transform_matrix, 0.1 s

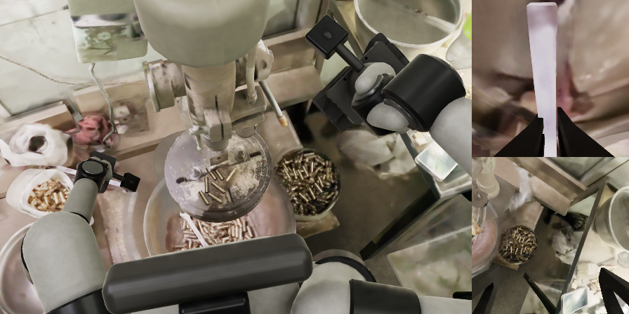R 286 -257 619, 60 -2 -80, 47 -80 37, 89. L 467 284 25, 18 26 -95, -90 44 -4, 11. Camera -78 -10 1203, 42 -8 -91, -19 -98 0
right matrix: 0.650 0.467 0.600 0.286 0.594 -0.805 -0.017 -0.257 0.475 0.367 -0.800 0.619; gripper: 0.089
left matrix: -0.404 -0.898 0.176 0.467 -0.859 0.438 0.264 0.284 -0.314 -0.045 -0.949 0.025; gripper: 0.011

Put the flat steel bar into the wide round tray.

left matrix: -0.409 -0.895 0.175 0.459 -0.857 0.443 0.263 0.280 -0.313 -0.043 -0.949 0.056; gripper: 0.000
